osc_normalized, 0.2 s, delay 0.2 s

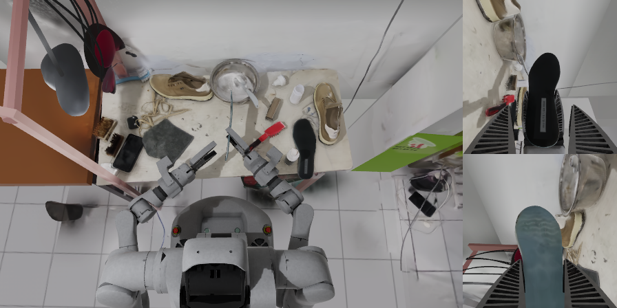R 469 -37 180, 76 65 -2, 0 -3 -100, 67. L 408 28 179, 66 -75 -2, 0 -3 100, 99. Camera 44 -24 1302, 29 -2 -96, -1 -100 1

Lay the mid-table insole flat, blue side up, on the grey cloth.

[-0.006, 0.112, -0.097, -0.347, 0.025, -0.004, 0.57, 0.128, 0.251, -0.083, 0.300, -0.021, 0.148, -0.66]
